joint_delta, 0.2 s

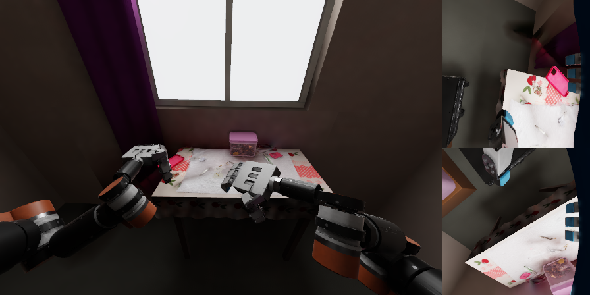R joints 156 -97 22 104 16 -74 -156, 471 -109 110, 9 -45 -89, -96 -28 4, 141, tips -102 -33 150, -164 -200 127, -134 -218 126, -104 -235 124. L joints -137 -83 -34 100 -153 83 -58, 624 270 114, -9 -1 -100, 78 62 -7, 145, tips -104 35 147, -157 205 127, -127 222 126, -95 235 127. Torso joints 350. Base. Head 0 32. Camera 122 0 567, 85 1 -53, 1 -100 0

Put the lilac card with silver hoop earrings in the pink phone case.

R500500500500500500500501t501500500m500500500r500500500 L500500500500500500500499t500500500i500500500m500500500r500501500 B509495499
